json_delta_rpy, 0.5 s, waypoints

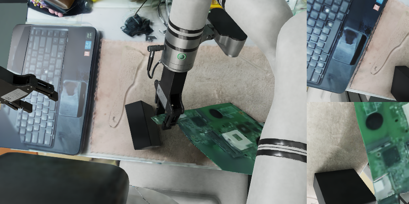R 199 -56 175, -64 26 -72, -72 -51 46, 31. L 211 189 230, -26 -32 -91, 37 -90 21, 62. Camera 154 -196 861, 10 23 -97, 8 -97 -22

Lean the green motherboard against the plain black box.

{"right": {"position": {"x": 85.3, "y": 56.7, "z": -3.5}, "rotation": {"roll": -0.4, "pitch": -1.7, "yaw": -35.5}, "grip": 0.00}, "left": {"rotation": {"roll": 0.0, "pitch": 0.0, "yaw": -0.1}, "grip": 1.00}}
